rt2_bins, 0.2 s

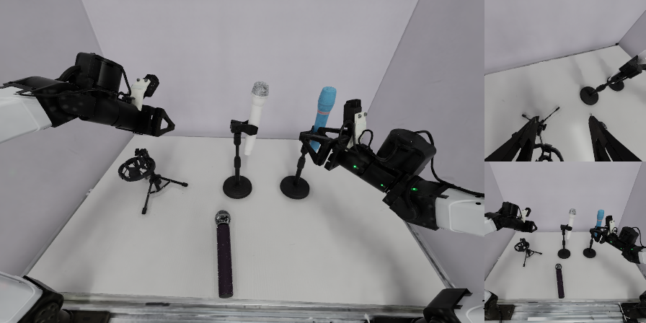R 343 -171 309, 78 62 4, -62 77 14, 74. L 398 234 297, 70 -36 -62, -39 -92 9, 71. Camera -90 6 592, 76 0 -65, 2 -100 1

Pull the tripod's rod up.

0 128 128 128 128 128 128 64 127 143 123 135 140 151 68
